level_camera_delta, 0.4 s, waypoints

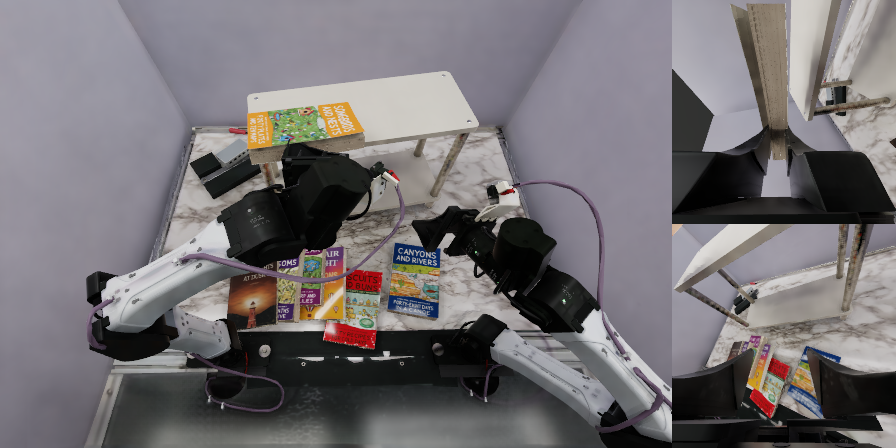R 211 569 322, -38 28 88, 88 40 26, 87. L -62 409 373, 0 21 98, 2 98 -21, 20. Camera 851, 0 87 49, 100 0 0

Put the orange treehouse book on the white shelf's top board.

R500500500 L485505605499501504480
